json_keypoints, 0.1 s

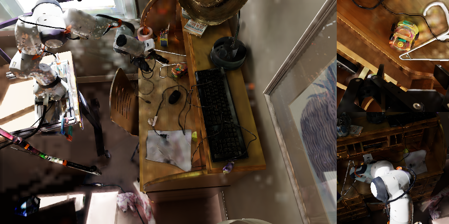R 721 -70 183, 68 1 -73, -41 84 -37, 83. Camera 497 -978 1320, 12 43 -90, 96 -28 -1
{"arm": {"points": [639.7, -70.7, 271.0, 742.3, -112.5, 202.1, 700.6, -26.6, 164.3]}}

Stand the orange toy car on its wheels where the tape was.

{"done": true}
